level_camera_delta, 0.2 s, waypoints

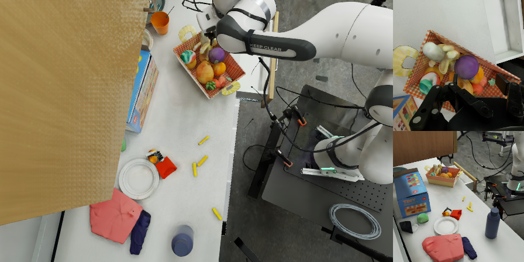R 96 841 501, 3 100 1, 90 -2 -43, 74. Camera 995, 0 98 20, 100 0 0

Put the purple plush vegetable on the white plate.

R495499500499499503499
